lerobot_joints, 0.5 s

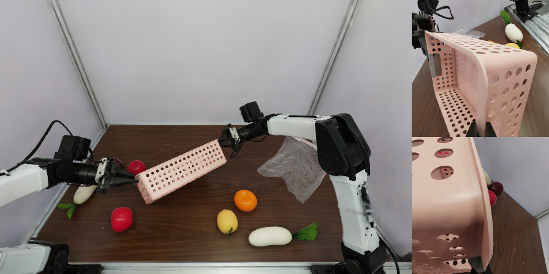R joints 27 125 98 -22 -66 -82, 384 -28 161, -18 94 -30, 76 33 56, 4. L joints -8 62 36 -27 68 78, 206 216 182, 11 -95 -30, -90 3 -43, 10. Camera -173 1 651, 78 0 -63, 0 -100 0
{"right_j1.pos": 27.4, "right_j2.pos": 125.1, "right_j3.pos": 97.8, "right_j4.pos": -21.5, "right_j5.pos": -66.4, "right_j6.pos": -82.5, "right_grip.pos": 4, "left_j1.pos": -7.6, "left_j2.pos": 62.3, "left_j3.pos": 35.9, "left_j4.pos": -26.6, "left_j5.pos": 68.0, "left_j6.pos": 77.9, "left_grip.pos": 10}

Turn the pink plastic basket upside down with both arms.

{"right_j1.pos": 27.3, "right_j2.pos": 125.4, "right_j3.pos": 102.5, "right_j4.pos": -31.4, "right_j5.pos": -66.1, "right_j6.pos": -59.2, "right_grip.pos": 0, "left_j1.pos": -2.2, "left_j2.pos": 69.4, "left_j3.pos": 18.9, "left_j4.pos": 36.1, "left_j5.pos": 76.4, "left_j6.pos": 18.5, "left_grip.pos": 3}
